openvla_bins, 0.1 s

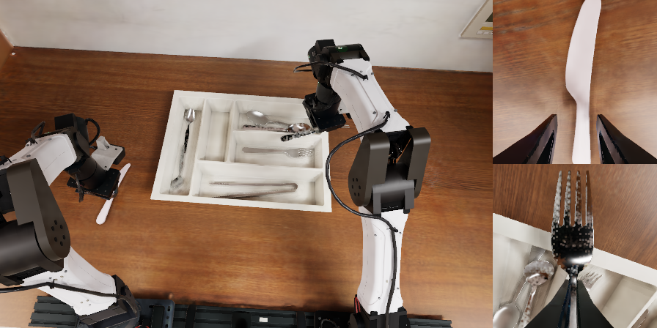R 187 -90 841, 5 44 90, 28 86 -43, 7. L -347 68 819, -2 42 91, 97 23 -8, 36. Camera 794, 2 -45 -90

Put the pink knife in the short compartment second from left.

121 132 126 127 131 133 0 128 128 128 128 128 128 98
